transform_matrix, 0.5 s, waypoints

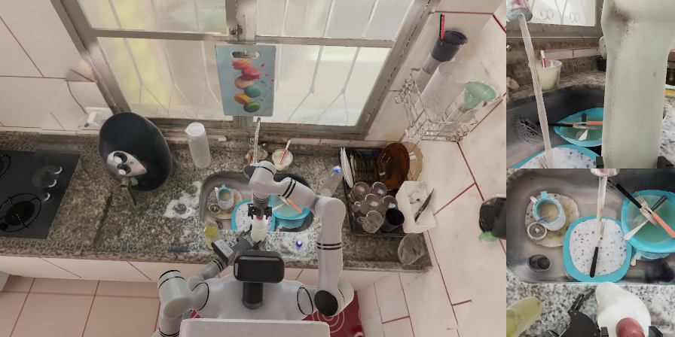R 300 -17 239, 4 0 -100, 3 -100 0, 49. L 285 5 34, 69 -66 -31, -69 -72 0, 63. Camera -151 10 1281, 54 0 -84, 4 -100 2
right matrix: 0.999 0.034 0.037 0.300 0.034 -0.999 0.002 -0.017 0.037 0.000 -0.999 0.239; gripper: 0.049
left matrix: 0.222 -0.693 0.686 0.285 -0.210 -0.721 -0.660 0.005 0.952 0.002 -0.306 0.034; gripper: 0.063

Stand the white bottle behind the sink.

right matrix: 0.587 0.787 0.193 0.303 0.746 -0.617 0.248 -0.017 0.314 -0.002 -0.949 0.241; gripper: 0.050
left matrix: 0.228 -0.678 0.698 0.220 -0.217 -0.735 -0.643 0.064 0.949 -0.005 -0.315 0.039; gripper: 0.064
